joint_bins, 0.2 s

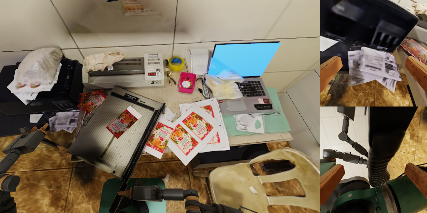R joints 100 -57 22 135 43 -30 -112, 124 -57 60, 2 98 -21, -9 -21 -97, 72. L joints -72 -97 116 -152 27 64 -25, 431 411 71, 92 -4 -39, 10 -94 32, 72. Camera 137 -203 793, 49 -1 -87, -2 -100 0

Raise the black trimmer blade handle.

127 120 127 123 123 125 130 255 128 128 128 128 128 128 128 255
